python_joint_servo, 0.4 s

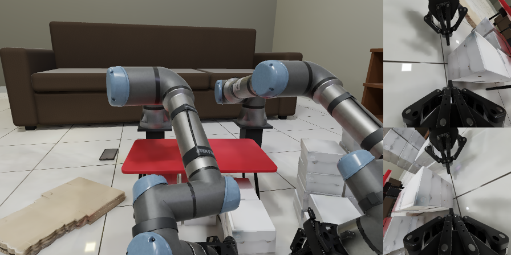R joints -79 -169 -41 -90 134 -75, 721 -59 58, -49 61 -63, 76 -6 -65, 0. L joints -83 -166 -41 -98 64 100, 732 90 62, -46 -50 -74, -87 6 50, 1. Camera 1203 -216 569, -95 12 -28, 12 99 1
right.servo_j([-1.380, -2.956, -0.716, -1.573, 2.331, -1.301])
right.gripper.move(0.000)
left.servo_j([-1.445, -2.903, -0.716, -1.704, 1.125, 1.749])
left.gripper.move(0.001)

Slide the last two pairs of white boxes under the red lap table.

right.servo_j([-1.357, -3.046, -0.539, -1.724, 2.376, -1.283])
left.servo_j([-1.458, -2.917, -0.709, -1.711, 1.058, 1.747])
left.gripper.move(0.000)
